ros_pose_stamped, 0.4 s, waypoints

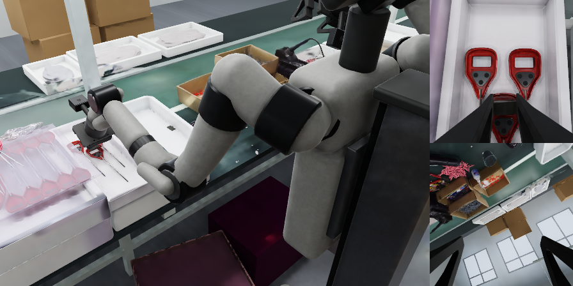R 277 -254 434, 77 3 -63, 30 86 41, 89. L 594 262 119, 57 2 -82, 5 -100 1, 27. Camera -298 552 726, 63 -53 -57, -65 -76 0
right_pose: {position: {x: 0.2768, y: -0.2535, z: 0.4337}, orientation: {x: 0.234, y: 0.873, z: 0.126, w: 0.410}}
right_gripper: {position: 0.0891}
left_pose: {position: {x: 0.5941, y: 0.2618, z: 0.1192}, orientation: {x: -0.954, y: -0.024, z: -0.300, w: 0.004}}
left_gripper: {position: 0.0267}

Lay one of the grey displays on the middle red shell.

right_gripper: {position: 0.0890}
left_pose: {position: {x: 0.5943, y: 0.2615, z: 0.1192}, orientation: {x: -0.953, y: -0.024, z: -0.300, w: 0.003}}
left_gripper: {position: 0.0395}
